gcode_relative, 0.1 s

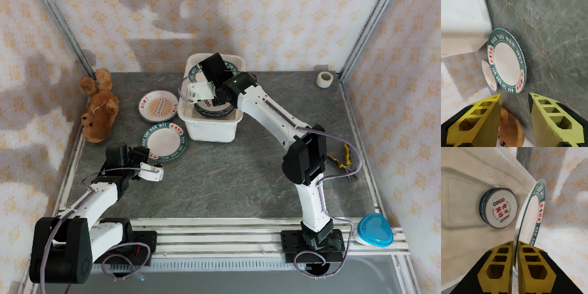R 463 3 247, 70 13 -70, 68 16 72, 5. L 285 262 75, 71 -22 -67, -63 24 -74, 39. Camera -170 -5 946, 50 0 -87, -1 -100 0

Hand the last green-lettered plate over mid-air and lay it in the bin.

T1 G91 G1 X0.0 Y0.0 Z-0.5 A-0.1 B0.2 C0.0 S0.0
T2 G91 G1 X-0.3 Y-0.1 Z0.6 A0.0 B0.0 C0.0 S40.0
